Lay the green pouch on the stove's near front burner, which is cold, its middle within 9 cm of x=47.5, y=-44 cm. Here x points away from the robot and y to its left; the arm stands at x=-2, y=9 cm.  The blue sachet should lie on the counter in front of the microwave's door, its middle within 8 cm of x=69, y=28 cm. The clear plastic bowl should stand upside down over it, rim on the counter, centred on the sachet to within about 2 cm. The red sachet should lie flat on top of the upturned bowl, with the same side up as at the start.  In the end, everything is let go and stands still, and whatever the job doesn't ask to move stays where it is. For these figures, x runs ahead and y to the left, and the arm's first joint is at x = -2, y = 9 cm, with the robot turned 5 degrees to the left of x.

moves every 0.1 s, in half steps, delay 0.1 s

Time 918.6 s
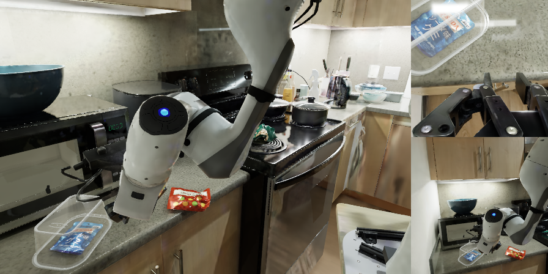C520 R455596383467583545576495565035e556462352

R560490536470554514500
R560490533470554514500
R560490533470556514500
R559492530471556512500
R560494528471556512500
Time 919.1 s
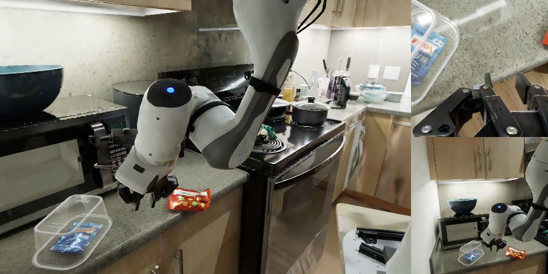C520 R461595392473588539592512538035e559460357

R559494526474556512500
R558494525474556512500
R558496525475556510500
R556496524475556510500
R556498524475556510500
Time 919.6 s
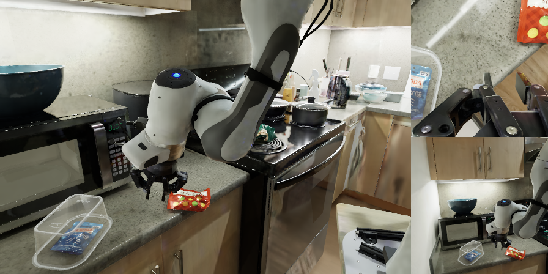C520 R467595400478592533598522504035e562459360

R556498524476558508500
R556498524476558508540
R556498524475558506540
R558500525476558504540
R559500523477558502540
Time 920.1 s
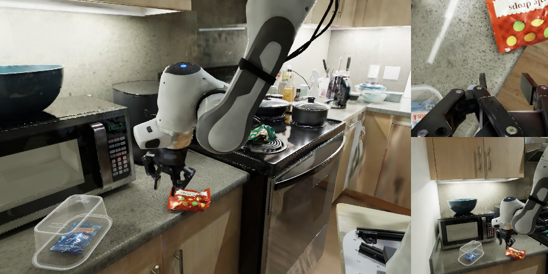C520 R472595408482595526592526469051e564458364

R559502523479558499533
R560504521479560499524
R558504520481560497515
R555506521481560497506
R552506523481560497500
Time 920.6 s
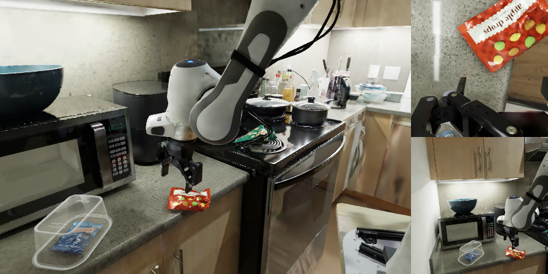C520 R479596416487597519575522437088e566458367

R547508523481560497500
R544512523480562494500
R543518522480562494500
R538528519481562493500
R533536519481560493500
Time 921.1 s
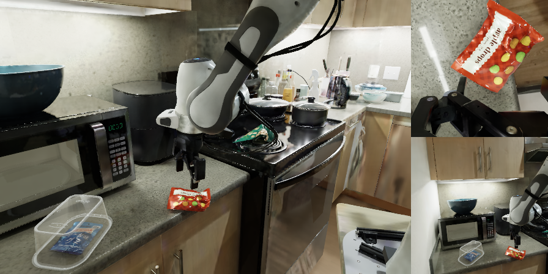C520 R485597422492599512548515414088e567458370

R525534509486544491500
R520538506488540493500
R516538501489538491500
R517538499489538491500
R517532499491532492500
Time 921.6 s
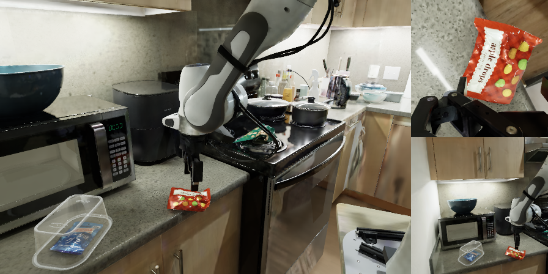C520 R488601425495600506525507403088e565461373

R515530498491528492500
R514528497491528492500
R515528495492528490500
R513528494492528490500
R513526494492526490500
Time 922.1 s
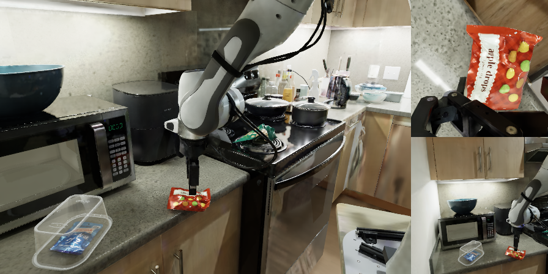C520 R488605426496600503511503401088e562463375

R513522494494520491500
R513516494495514492500
R514512492497510493500
R514510492497508493500
R515508491497508493500
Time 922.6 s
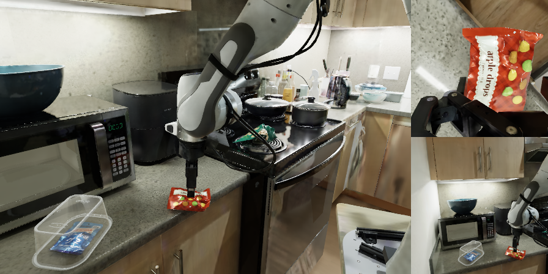C520 R488607426497600501504501400088e561465375

R514508492497508493500
R513506494497506493500
R508504495499504494500
R503502495
hold
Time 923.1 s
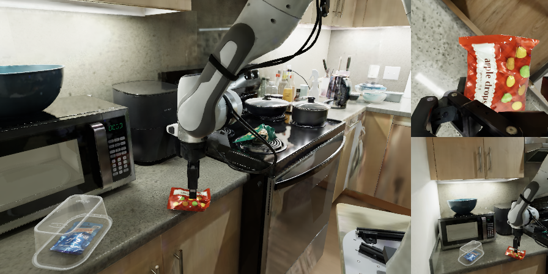C520 R490608425500600500501500400088e561465375

hold
hold
hold
R502500504
hold
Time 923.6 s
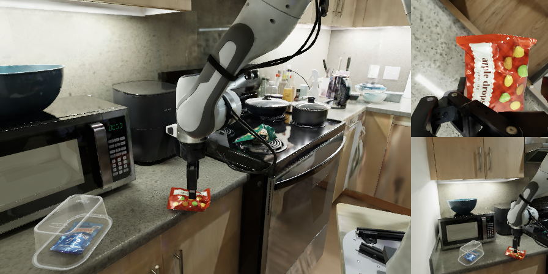C520 R490608425501600500500500400088e560465375

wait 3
R502510501
R503522502500502500500
R503534502
R501544503
R497544505
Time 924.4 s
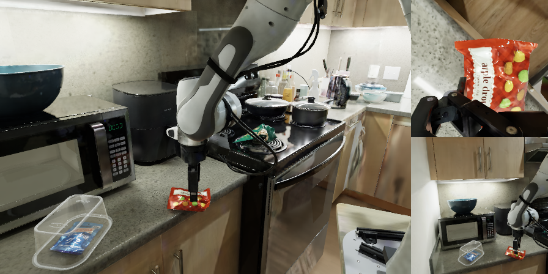C520 R491611425502600499500499400088e559466375

R494540506
R491532506502502504500
R491524506501502506500
R490514505501502506500
R491508504501502506500
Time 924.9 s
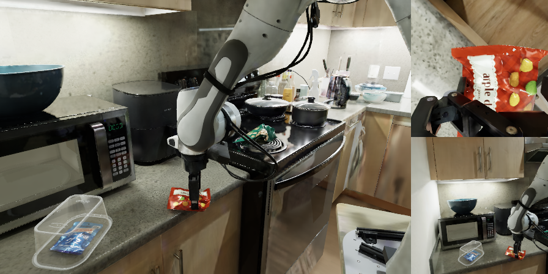C520 R491617425503600499500499400088e556469377

R491500504501502506460
R492494502501502506460
R492490502501502506460
R494488501501502506460
R497490493500502504460
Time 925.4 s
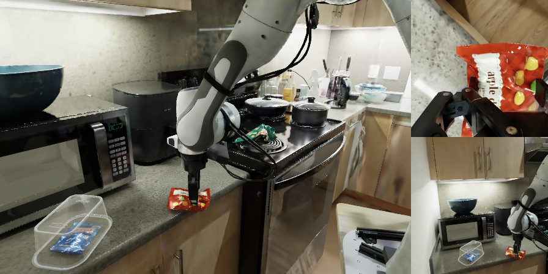C520 R490616426502600500500500400062e556470377

R500492488500502504460
R501494487498502503460
R504496486499502502461
R506486487499502502466
R506476487499502502466
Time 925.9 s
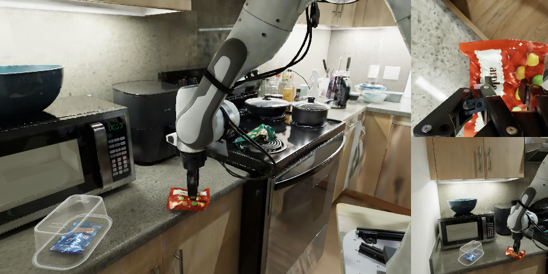C520 R490615427502600501500501400034e557469377

R506452487499502502466
R506430487
R506408487
R509396486
R511416486
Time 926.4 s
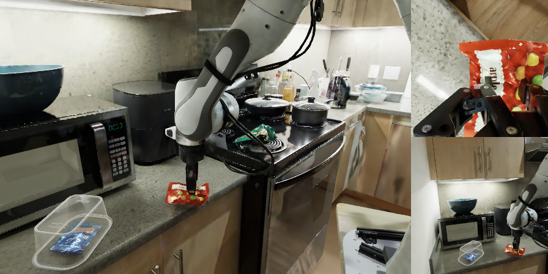C520 R489609427501600500499500400034e559466376

R516444486
R519470488
R519488488
R519492488
R514490492
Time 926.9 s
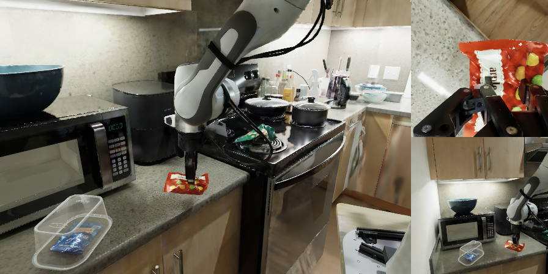C520 R489601426501600499499499400034e563462373

R508488495
R501490498
R500494500
hold
R496504502
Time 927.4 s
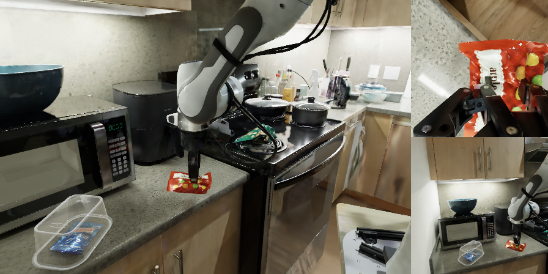C520 R491600425501600500499500400034e565461372

R496504502
R493504503
R496504502
R496504502
R496504502
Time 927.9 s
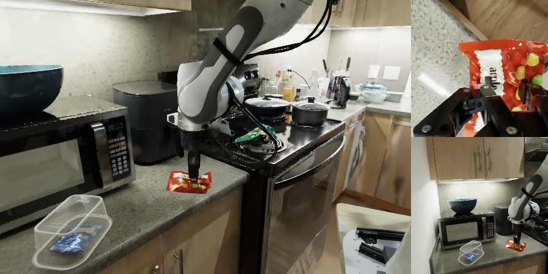C520 R491599425501600500499500400034e565460372

R497506501
R497506501
R497506501
R497504501
R497504501
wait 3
R496498502
R496498502
R484484495500510500490
R474470486500520500490
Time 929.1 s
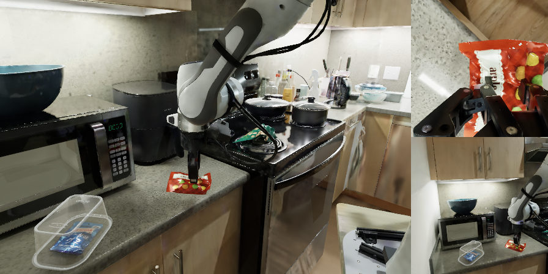C520 R490600425501600500498500400033e564461372

R456454472500534500490
R446440461498542499490
R441436455497548498490
R439436454498550496490
R460450465498538496490
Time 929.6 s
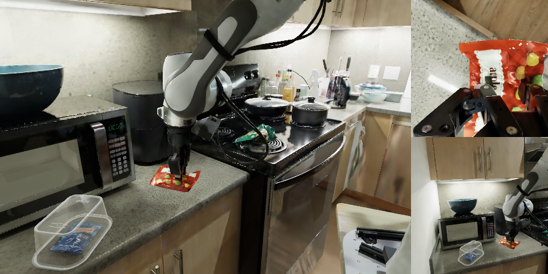C520 R479593420499600501476501403033e563461369

R459460464498538496490
R454466464498542496490
R466474471498534496490
R455480467498536496490
R446486466496542495490
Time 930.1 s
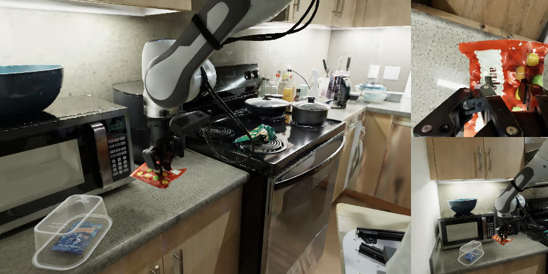C520 R469587412498600501453500412033e561461366

R457494475497534493490
R447496469496536495490
R438498463496540495490
R452500472496534495490
R443500466496536495490
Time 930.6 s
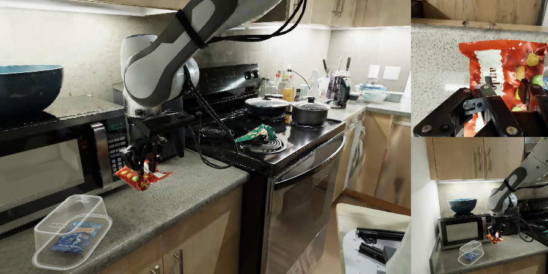C520 R458585406498600501433500425033e557464363

R436502462496542495490
R448502470496534495490
R440502464495538497490
R436502459495542497490
R449502468495534497490
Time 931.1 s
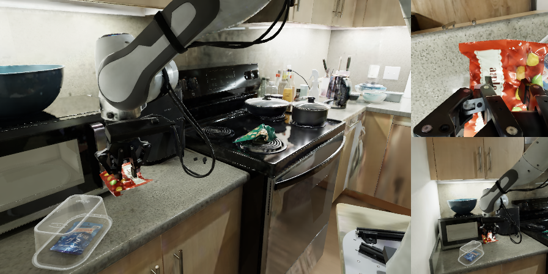C520 R447585399499600502418500443033e550468361

R441502463495536497490
R434504458495542497490
R448502467495534497490
R439504462495538497490
R433508460493542496490
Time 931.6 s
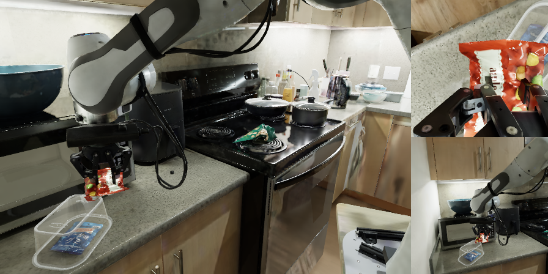C520 R436585392498600502407499463033e544475358

R445506468493534496490
R438512463495536497490
R440514464495536497490
R446514466495534497490
R451520469495528497490
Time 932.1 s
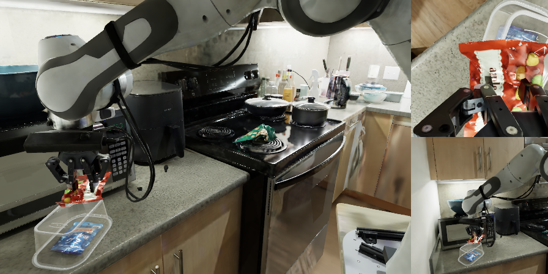C520 R425586386498600502401499486033e538483356

R458522473495524497490
R464524478495520497490
R471522482493516496490
R481516485493512496490
R488514490495508497490
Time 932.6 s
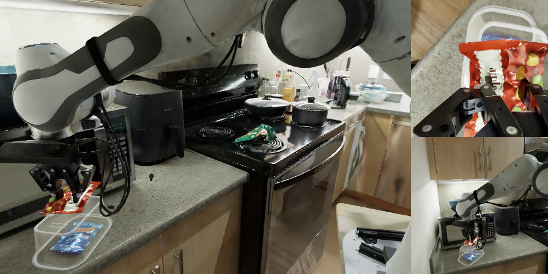C520 R418590382499600502400499500033e533492355

R494514491495504497490
R498516492495502497490
R501514491493502496490
R503514492493500496490
R503512492495500497490
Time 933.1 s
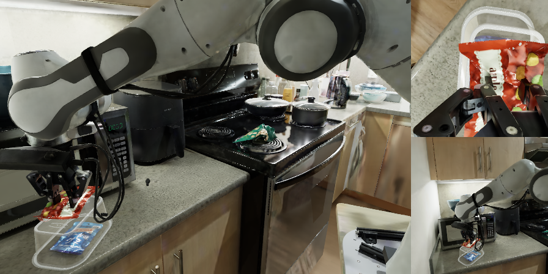C520 R416593382499600502400499502033e531495355

R504508493495500497490
R504504493495500497490
R504502493495500497540
R504500493495500497540
R504500493495500497540
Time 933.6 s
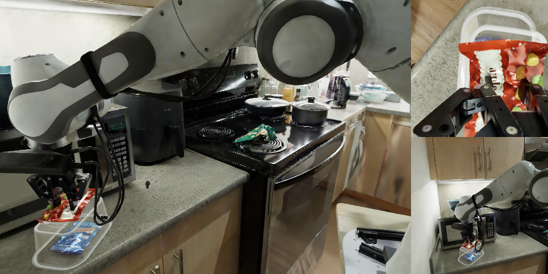C520 R416594382499600502400499502037e531496355

R504500493495500497540
R504500493495500497538
R503500495497500498529
R501500498498498499520
R502502501498498499511
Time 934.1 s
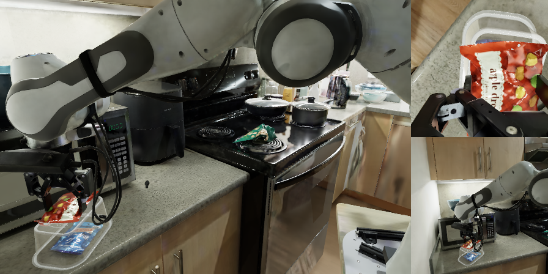C520 R417594381500600500400500503081e531497355

hold
hold
hold
hold
hold
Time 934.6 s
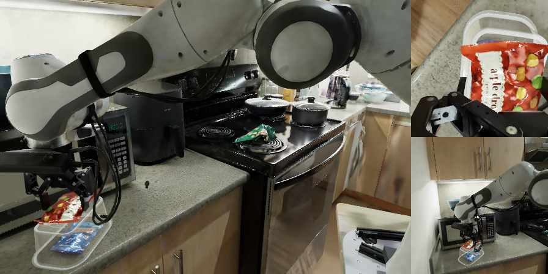C520 R417594381501600500400501502088e530497355

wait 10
R499484497
R499472497
R503444495
R507420493
R524394480
R542378467
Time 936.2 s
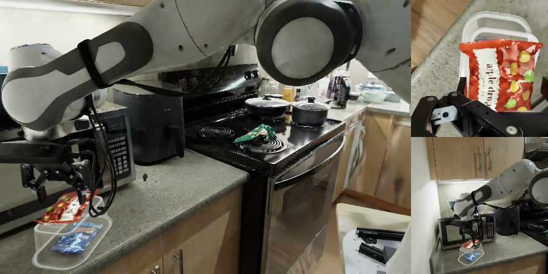C520 R416588381500600499400500502088e531495355

R563390452
R580410441
R574446454
R562474473505502496500
R546494494507504497500
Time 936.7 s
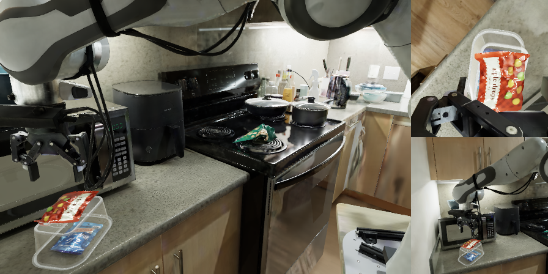C520 R421570372499600497400499500088e538483352

R535504505508504498500
R525504509507504500500
R519502507509504501500
R518500505507504500500
R516502501
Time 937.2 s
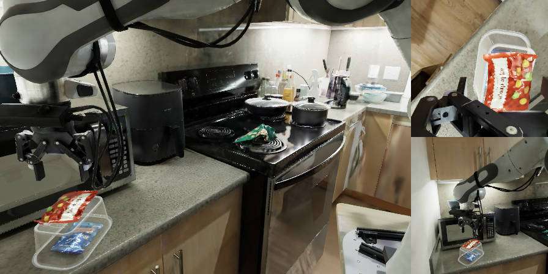C520 R424570372500600498400500501088e540479351

R514506500
R509508501
R503508502
R498504503
R494502501
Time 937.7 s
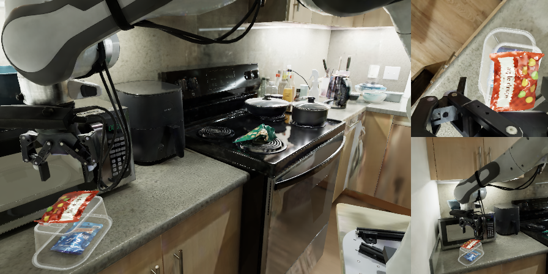C520 R427570372501600500400501502088e542476350

R494500501
R493500500
R493500500
R493500500
R493500500
R494500501
R496500500
R496502500
R497504501
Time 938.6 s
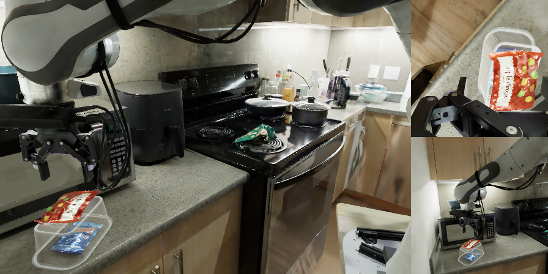C520 R426570372500600500400500502088e542476350

R497504501
R498504499
hold
hold
hold
hold
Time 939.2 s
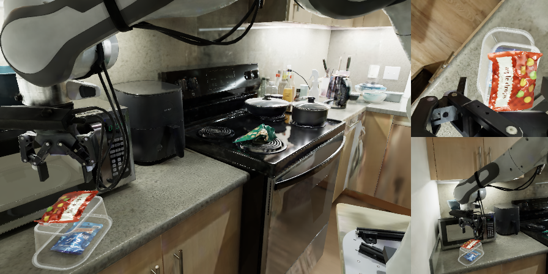C520 R426570372500600500400500502088e541477350

hold
hold
hold
hold
hold
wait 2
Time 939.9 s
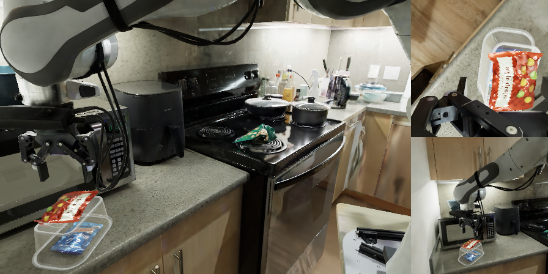C520 R426570372501600500400501502088e541477350

hold
hold
hold
hold
hold
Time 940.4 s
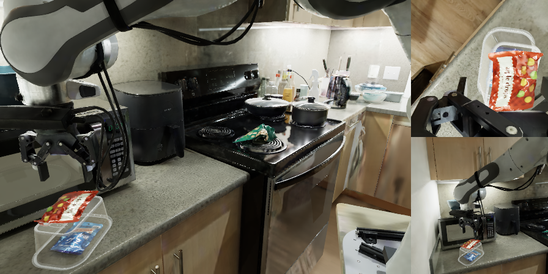C520 R426570372501600500400501502088e541477350

done
